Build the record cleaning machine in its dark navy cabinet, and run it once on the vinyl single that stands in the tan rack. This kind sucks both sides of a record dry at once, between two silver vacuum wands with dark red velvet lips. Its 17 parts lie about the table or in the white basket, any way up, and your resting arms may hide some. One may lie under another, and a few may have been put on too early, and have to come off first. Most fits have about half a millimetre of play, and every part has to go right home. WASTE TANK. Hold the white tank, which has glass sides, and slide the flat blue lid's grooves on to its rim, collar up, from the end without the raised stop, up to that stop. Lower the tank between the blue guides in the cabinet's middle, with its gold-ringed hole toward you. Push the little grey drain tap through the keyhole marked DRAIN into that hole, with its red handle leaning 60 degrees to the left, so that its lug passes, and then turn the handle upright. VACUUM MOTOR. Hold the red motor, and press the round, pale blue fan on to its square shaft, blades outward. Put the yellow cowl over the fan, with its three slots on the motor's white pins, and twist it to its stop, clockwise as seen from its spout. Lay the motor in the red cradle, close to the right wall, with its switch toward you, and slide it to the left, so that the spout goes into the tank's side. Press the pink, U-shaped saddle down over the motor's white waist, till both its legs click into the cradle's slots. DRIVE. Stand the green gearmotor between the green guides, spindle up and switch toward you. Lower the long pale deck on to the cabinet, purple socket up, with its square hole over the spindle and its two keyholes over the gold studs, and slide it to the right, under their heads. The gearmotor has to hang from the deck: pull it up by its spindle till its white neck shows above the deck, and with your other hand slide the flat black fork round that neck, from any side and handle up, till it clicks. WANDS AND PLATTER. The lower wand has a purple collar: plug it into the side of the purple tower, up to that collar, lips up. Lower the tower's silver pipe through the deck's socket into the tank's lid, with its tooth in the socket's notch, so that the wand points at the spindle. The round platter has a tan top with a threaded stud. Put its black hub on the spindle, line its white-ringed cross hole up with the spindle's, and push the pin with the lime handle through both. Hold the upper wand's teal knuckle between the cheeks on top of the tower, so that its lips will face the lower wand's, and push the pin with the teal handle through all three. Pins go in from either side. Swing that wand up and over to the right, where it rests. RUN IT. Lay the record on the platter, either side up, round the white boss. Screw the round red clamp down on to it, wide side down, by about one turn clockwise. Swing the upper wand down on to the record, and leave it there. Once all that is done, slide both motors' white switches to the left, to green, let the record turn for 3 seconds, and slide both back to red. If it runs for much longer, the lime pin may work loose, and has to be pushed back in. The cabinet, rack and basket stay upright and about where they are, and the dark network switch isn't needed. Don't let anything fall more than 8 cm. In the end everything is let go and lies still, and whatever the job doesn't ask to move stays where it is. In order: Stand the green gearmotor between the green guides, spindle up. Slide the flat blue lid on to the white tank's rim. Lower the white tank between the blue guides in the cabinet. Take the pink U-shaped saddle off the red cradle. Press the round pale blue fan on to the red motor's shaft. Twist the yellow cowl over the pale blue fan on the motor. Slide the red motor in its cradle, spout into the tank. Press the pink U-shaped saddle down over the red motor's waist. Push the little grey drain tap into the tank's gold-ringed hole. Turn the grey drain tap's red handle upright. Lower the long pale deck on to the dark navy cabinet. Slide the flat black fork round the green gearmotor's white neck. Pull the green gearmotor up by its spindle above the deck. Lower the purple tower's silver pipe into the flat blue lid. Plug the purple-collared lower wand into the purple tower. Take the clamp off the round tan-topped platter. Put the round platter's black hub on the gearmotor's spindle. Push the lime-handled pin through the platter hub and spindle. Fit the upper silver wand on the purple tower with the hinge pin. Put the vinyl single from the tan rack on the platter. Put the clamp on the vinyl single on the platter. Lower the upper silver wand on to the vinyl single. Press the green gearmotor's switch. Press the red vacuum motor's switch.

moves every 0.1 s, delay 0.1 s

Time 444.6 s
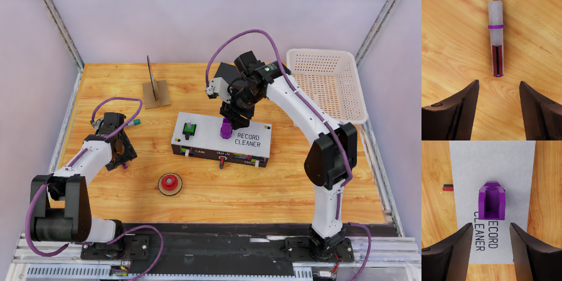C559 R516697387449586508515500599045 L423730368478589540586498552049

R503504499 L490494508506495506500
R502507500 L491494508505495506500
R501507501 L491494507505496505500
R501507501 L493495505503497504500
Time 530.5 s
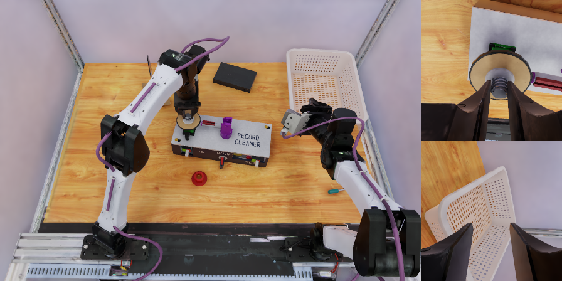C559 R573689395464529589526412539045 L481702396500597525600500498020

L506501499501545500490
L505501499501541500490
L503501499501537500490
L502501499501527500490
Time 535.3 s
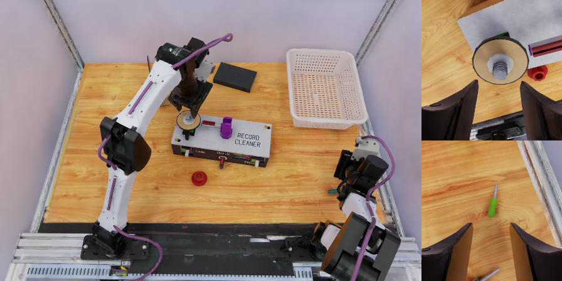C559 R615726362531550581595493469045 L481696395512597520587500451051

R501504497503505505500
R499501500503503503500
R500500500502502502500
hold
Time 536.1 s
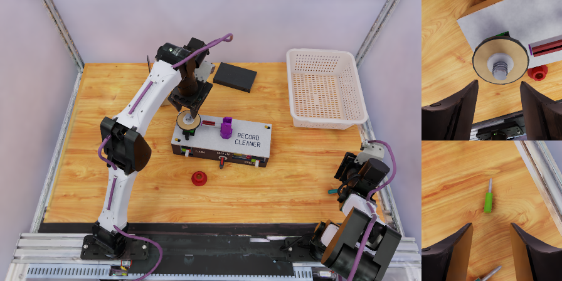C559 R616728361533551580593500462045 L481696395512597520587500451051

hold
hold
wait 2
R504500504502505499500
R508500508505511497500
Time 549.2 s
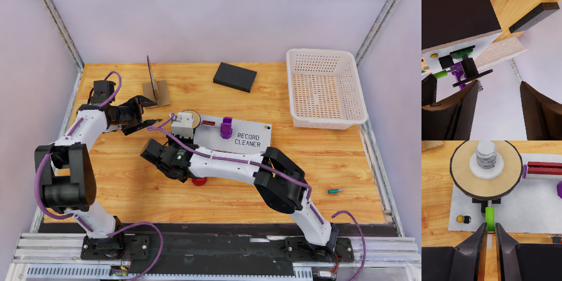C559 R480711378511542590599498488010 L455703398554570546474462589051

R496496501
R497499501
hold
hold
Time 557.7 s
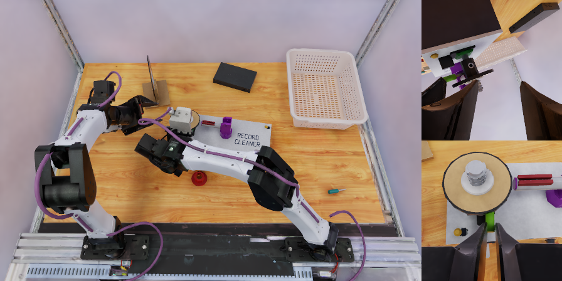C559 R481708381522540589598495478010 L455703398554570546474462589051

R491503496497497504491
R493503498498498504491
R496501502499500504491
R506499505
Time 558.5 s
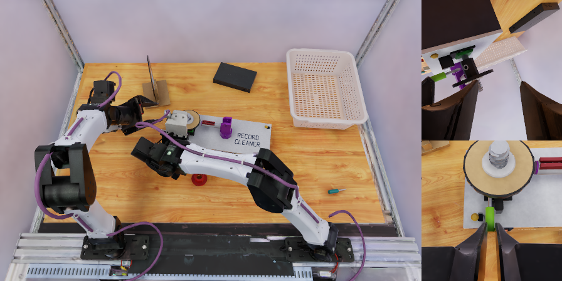C559 R475709378514544588599502483010 L455703398554570546474462589051

R510498504501502496491
R508498502501501496491
R505498501501501497491
R503498500
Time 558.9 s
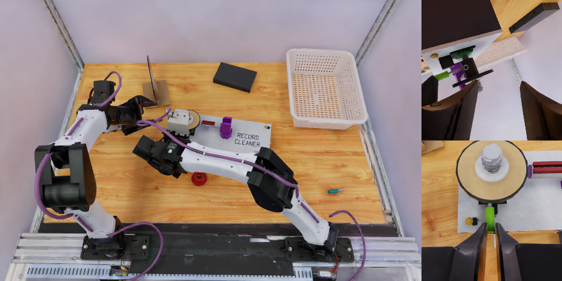C559 R477709379517544588598500482010 L455703398554570546474462589051

R501498500
R500498500
hold
hold
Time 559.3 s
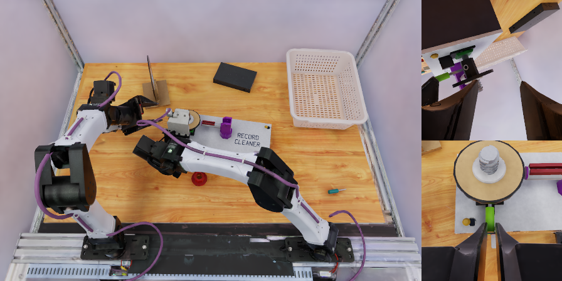C559 R478709379517544588598498481010 L455703398554570546474462589051

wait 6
R499500499
R499501497
R498501496
R499501496500500500491
R497501497
R496501497
R495502497
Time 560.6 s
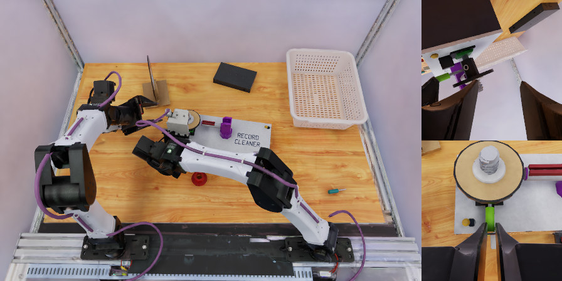C559 R478709379518543588598497481010 L455703398554570546474462589051

R494502497
R494502498
R493502498
R495503499
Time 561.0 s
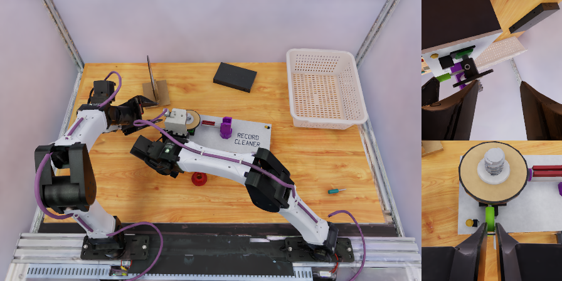C559 R477708380518543589598497481010 L455703398554570546474462589051

R498503499
R499504499
R500505500
R500505501
R500505501
R499505500
R499505500
R499505500
R499505500
R499505500
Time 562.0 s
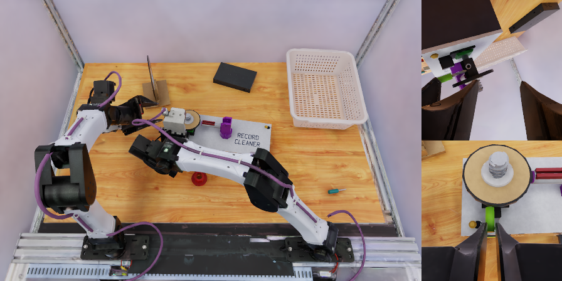C559 R476708380518542589598497481010 L455703398554570546474462589051

R499505499
R499505499
R500505499
R500505499
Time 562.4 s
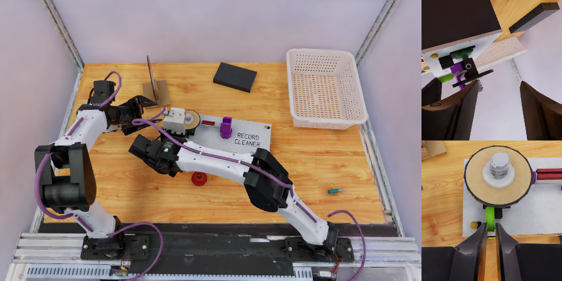C559 R475708381518542589598498481010 L455703398554570546474462589051

R500505498
R500504498
R500502498
hold
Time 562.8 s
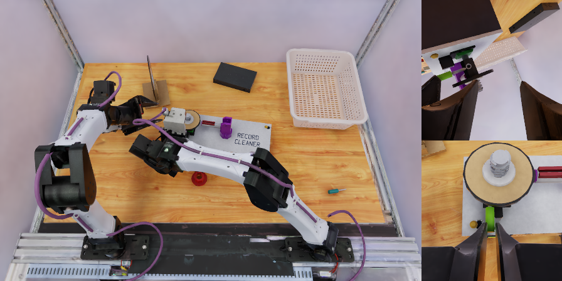C559 R475709380518543589598498482010 L455703398554570546474462589051

hold
hold
hold
R500499497 L511501493491506497500
R499499495 L523501486481512494500
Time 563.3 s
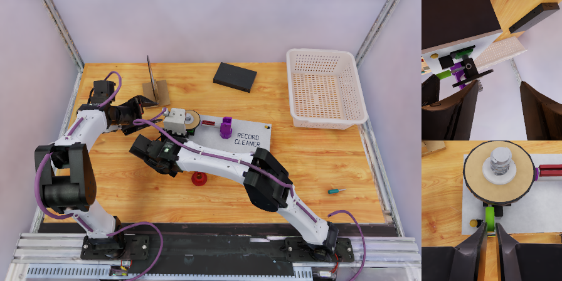C559 R475709380517544588598498482010 L455704398554571546474462589051

R499499493 L534497486474518491500
R499499492 L543493484471522488500
R501499493 L546490485472524487500
R502498493 L545488487472523487500
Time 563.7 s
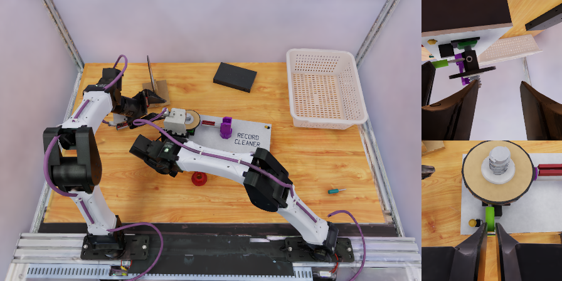C559 R476710380518544588598497481010 L462703401562574525484481597051

R503498493 L537493491480517490500
R505497492 L529498493487512493500
R504494494 L521503487492507495481
R506495494 L516504490495504496481
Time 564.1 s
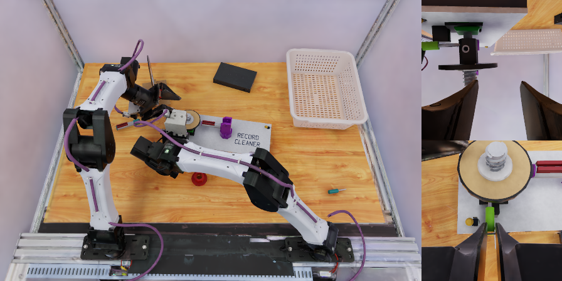C559 R477711380518544588598497481010 L473703404570572504498497600049

R505494496 L512503491497503497460
R505495497 L510504491497503497466
R504495497 L508504492496502497475
R503495498 L506504492496502497500
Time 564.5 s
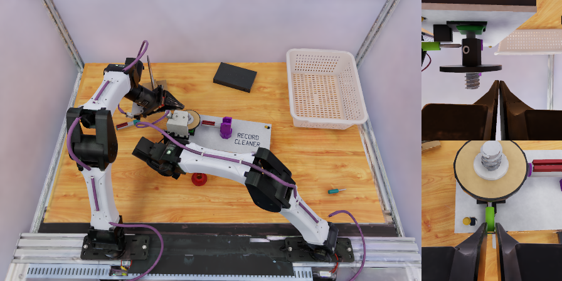C559 R477711379518543588598498481010 L475703403570571502500497600001

R503495497 L506504492496502497500
R503494497 L506503492496502497500
R502494497 L506503492496502497500
R502495497 L506502492496502497500
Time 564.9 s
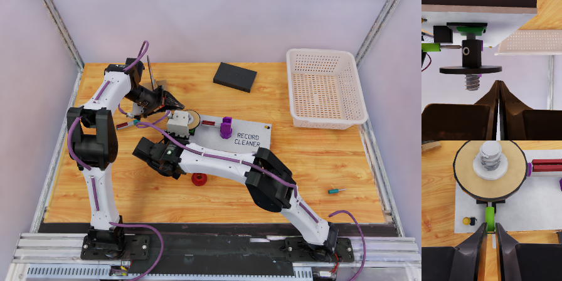C559 R477711379518543588598498481010 L475704403570571501500498600000

R502495498 L505502493497501497500
R502495498 L503502494498501498500
R501495499 L501501495
R499495499
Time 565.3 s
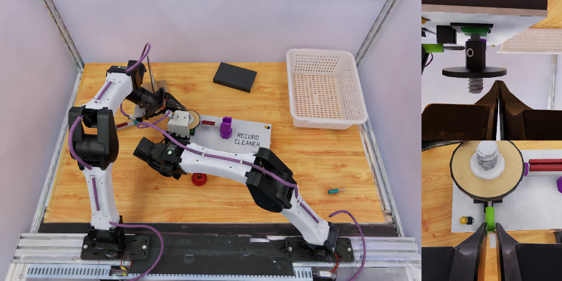C559 R478711379518544588598497481010 L476705401572570498501501600000

R498495500 L500498500
R498495500
R497496500
R497496500
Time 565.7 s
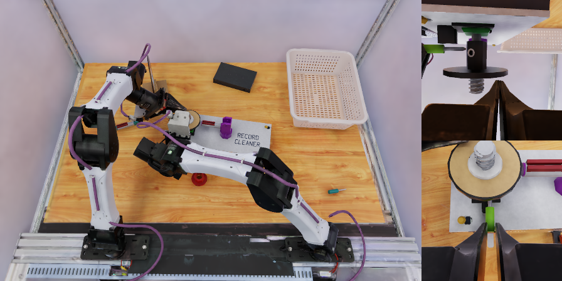C559 R479710379519544588598496481010 L476705401572569498502501600000

R497498501
R497499501
R497499501
R497499500
R498499501
R497499500
R498499501
R498499501
R498499500
R498499500
R498499500
hold
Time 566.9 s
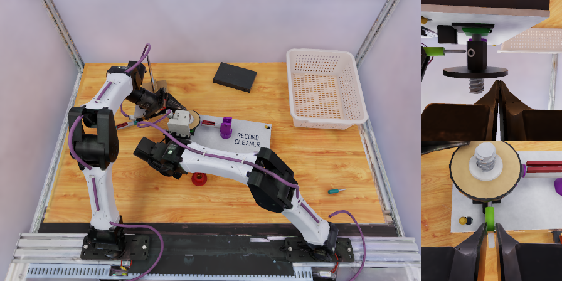C559 R478709379518544588598497481010 L476705401572569498502501600000

L500500500
L500502500
L500503500
L500504500
L500505500
L501505499
L501504500
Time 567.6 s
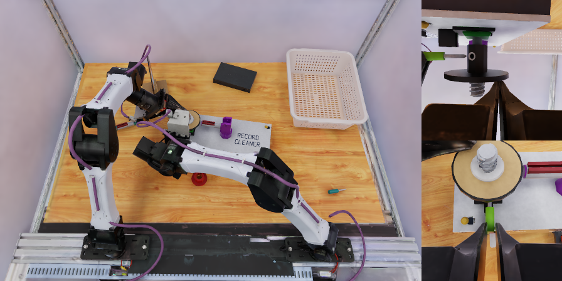C559 R478709379518543588598498481010 L476706401572569498502501600000

hold
L500500500
hold
hold
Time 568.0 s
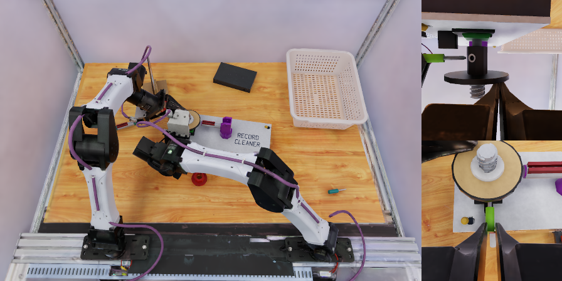C559 R478709379518543588598498481010 L477706401572569498502500600000

hold
hold
L500502500
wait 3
L498508499
L495510498
L494511496
L492511495
L490511494
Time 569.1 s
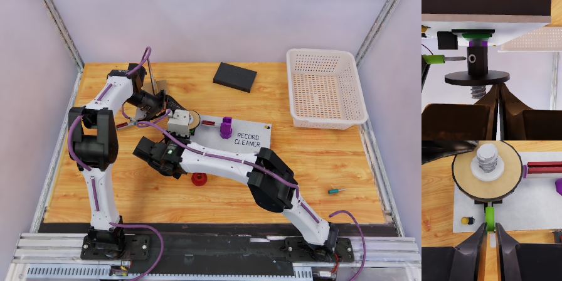C559 R478709379518543588598498481010 L477706400573568500502498600000

L489513493497500502500
L489513492497500502500
L489513491497500502500
L489513491497500503500
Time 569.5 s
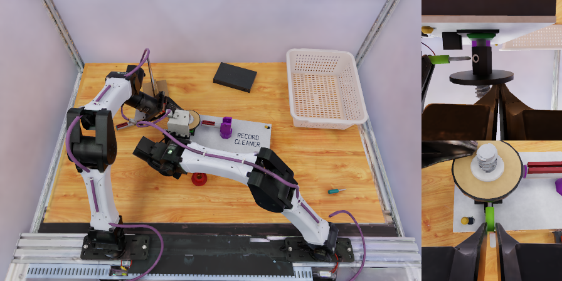C559 R478709379518543588598498481010 L476706399574567500502498600000

L489513491497500503500
L490513491497500503500
L490514491497499503500
L490513491497499504500
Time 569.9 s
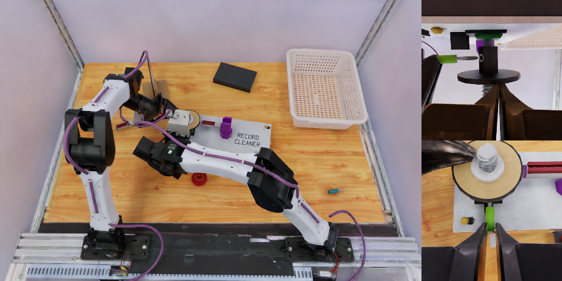C559 R478709379518543588598498481010 L475706397575567500503497600000

L490514491497499504500
L491514494497499504500
L492513496497500504500
L492513497497500504500
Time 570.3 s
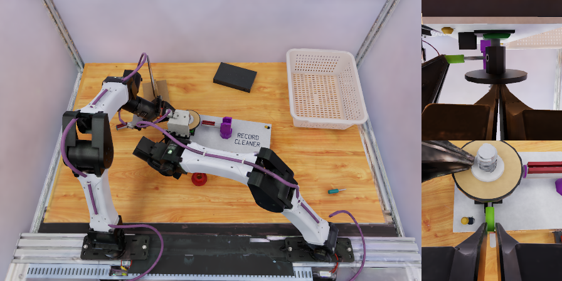C559 R478709379518543588598498481010 L475706395575567500502497600000

L492513498497500504500
L492513498497499504500
L492513498496499504500
L493513498496499504500
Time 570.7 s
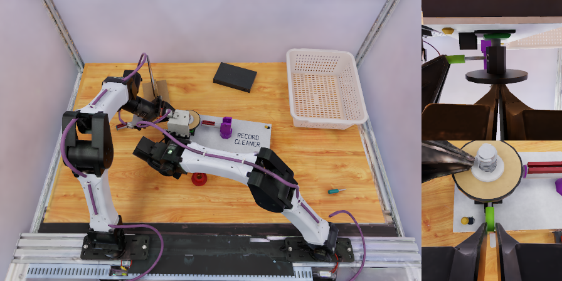C559 R478709379518543588598498481010 L475706394575567500503497600000

L493512498496499503500
L495512498496499503500
L495512498497499503500
L495512498497499503500
L495511498497499503500
L495511499497499503500
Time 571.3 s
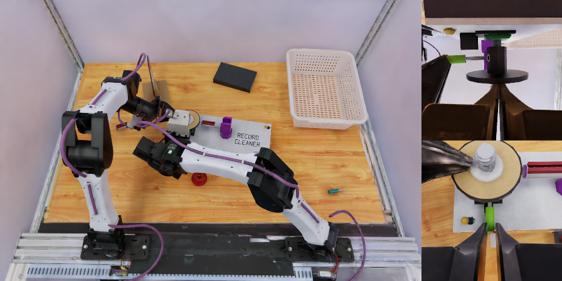C559 R478709379518543588598498481010 L474706394575566500503497600000

L495510499497499503500
L495510497497499503500
L495510496497499503500
L495510495497499503500
L495510494497500504500
L494510493497500504500
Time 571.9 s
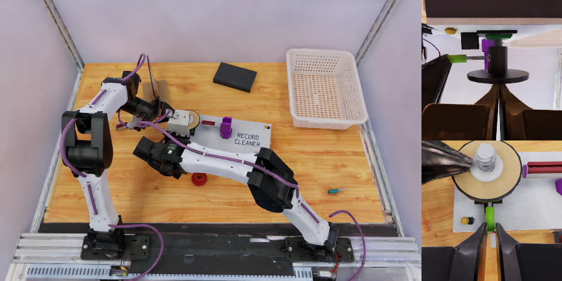C559 R478709379518543588598498481010 L474706394576565499503498600000

L494510492498500505500
L494510492497500505500
L494510493497499505500
L495510495498499505500
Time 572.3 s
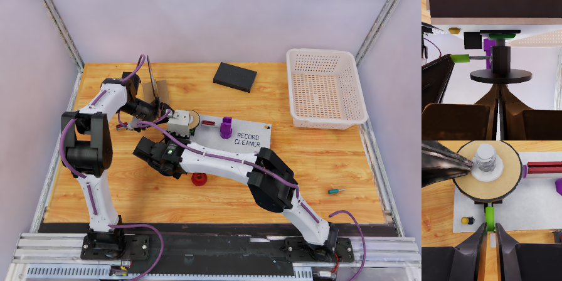C559 R478709379518543588598498481010 L474706393576565499503498600000

L495510495498499505500
L494510496498499505500
L495510496497499505500
L495510496497499505500
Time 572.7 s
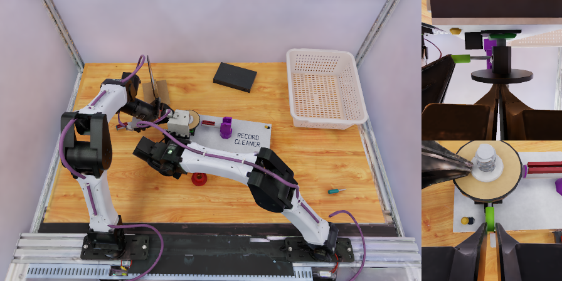C559 R478709379518543588598498481010 L474706393576565500503497600000

L495510496497499505500
L494510496497499505500
L494510495497499505500
R499500500 L494510495497499505500
L494510494497499505500
R498500500 L494510494497499505500
R499502500 L494510493497499505500
R500503500 L494510493497499505500
R500505500 L494510493497499505500
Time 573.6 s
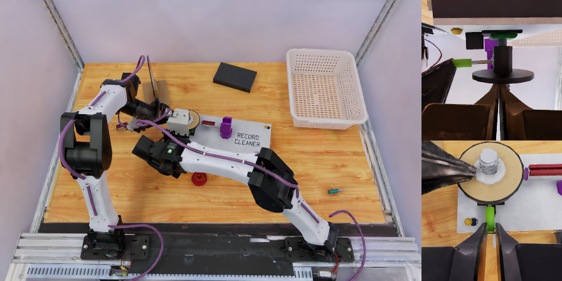C559 R477708379517543589598499481010 L474706392576565500503497600000

R501506500 L494510494496499505500
R501505500 L494510494496499505500
R501504499 L494510494496499505500
R501502499 L494510494496499505500
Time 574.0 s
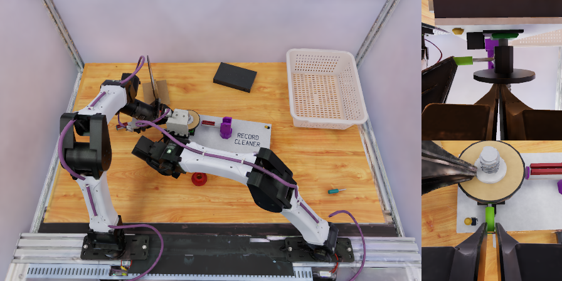C559 R477709379518543588598498481010 L474706392576565500503497600000

L494510494496499505500
L494510494496499505500
L494510494496499505500
L494510494496499505500
R500500502 L494510494496499505500
R500500504 L494510494496499505500
R500500505 L494510494496499505500
R500500506 L494510494496499505500
R500499507 L494510494496499505500
R500499508 L494510494496499505500
R501498509 L494510494496499505500
R501499510 L494510494496499505500
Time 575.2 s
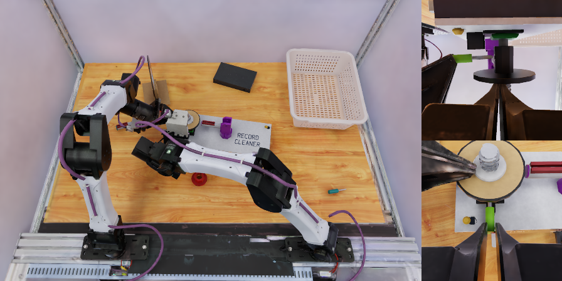C559 R477709379518544588598497482010 L474706392576565500503497600000

R501499509 L494510494496499505500
R500499508 L494510494496499505500
R501499508 L494510494496499505500
R501500508 L494510494496499505500
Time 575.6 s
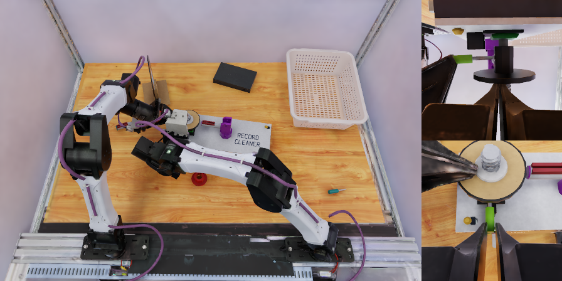C559 R477709379518543588598497482010 L474706392576565500503497600000

R501500508 L494510494496499505500
R501500507 L494511494496499505500
R501500505 L494510494496499505500
R499500503 L494510494496499505500
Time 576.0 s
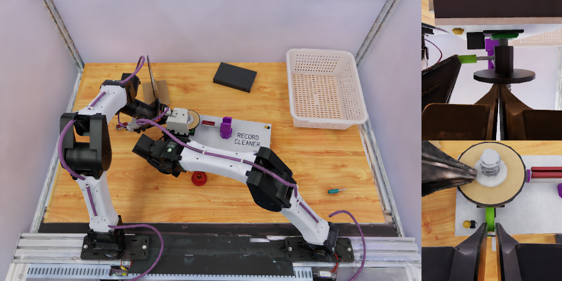C559 R478709380518544588598497482010 L474706392576565500503497600000

L494510494496499505500
L494510495496499505500
L494510495496499505500
L494510495496499505500
L494510495496499505500
L495508495496500504500
L495505495496500504500
L493503495496500504500
L491500496496501503500
L485500497496501503500
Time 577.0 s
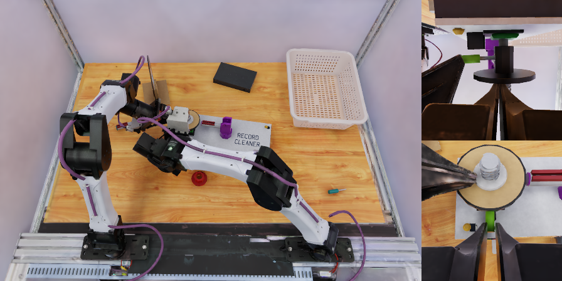C559 R478709381518544588598497482010 L474706392576565500503497600000

L482499499497501503500
L483498502
L488497503
L493495506
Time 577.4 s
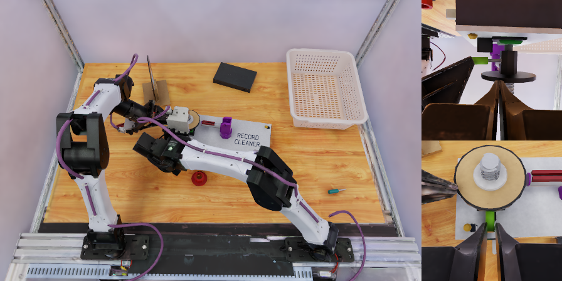C559 R478709381518544588598497482010 L468708390572569496503502600000

L497487509503500497500
L498483513505500495500
L498482514505499495500
L499483514505499495500
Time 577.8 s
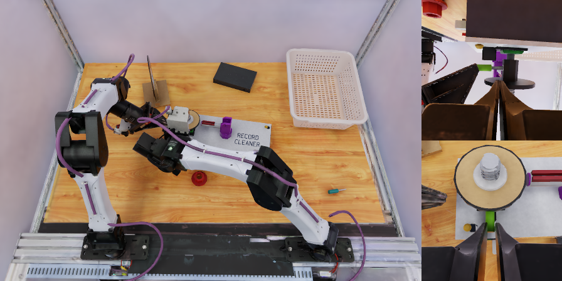C559 R478709381518544588598497482010 L464710390570571495503504600000

L502484513504499495500
L504484511504499494500
L505484511504500494500
L506484510505500494500
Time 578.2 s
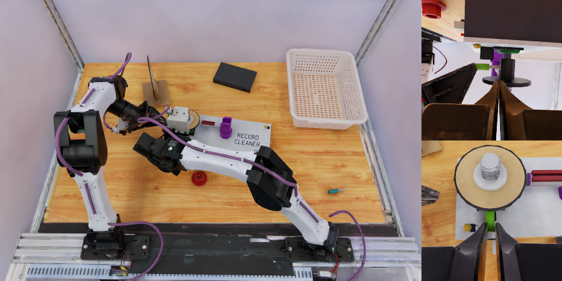C559 R478709381518544588598497482010 L463710391570571495503504600000

L506484510505500494500
L507484510505499494500
L506484510504499494500
L506487508503499495500
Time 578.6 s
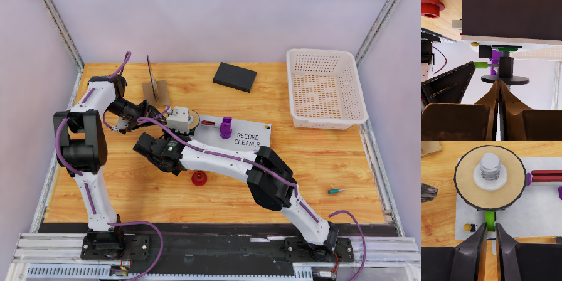C559 R478709381518544588598497482010 L463709392570571496503503600000

L505490506502499495500
L504495502501500497500
L503498500
hold
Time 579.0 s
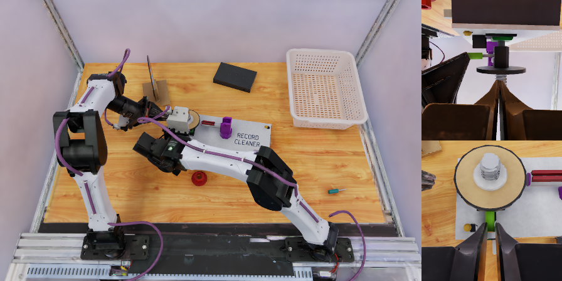C559 R478709381518544588598497482010 L464706393573568498502500600000

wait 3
R500500502
R500500504
R501500506
R500500507
R500500509
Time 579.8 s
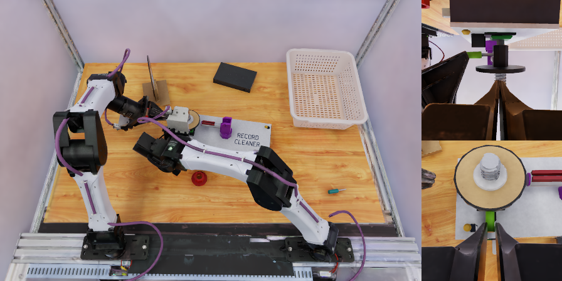C559 R478709381518544588598497482010 L464705393574568499502499600000

R500500511
R500499512
R500499510
R500499507
